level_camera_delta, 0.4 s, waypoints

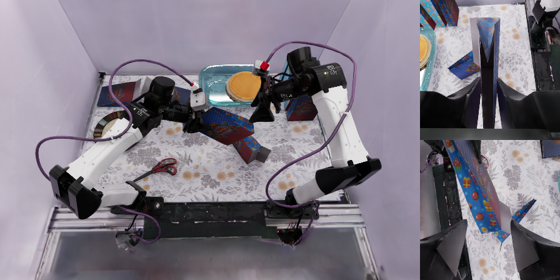R 143 594 445, -83 55 7, 19 17 97, 64. L 8 641 424, 94 34 6, 4 6 -100, 24. Camera 942, 1 87 49, 100 -1 0

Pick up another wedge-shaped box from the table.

R497498519464530504499 L458500536522457505476
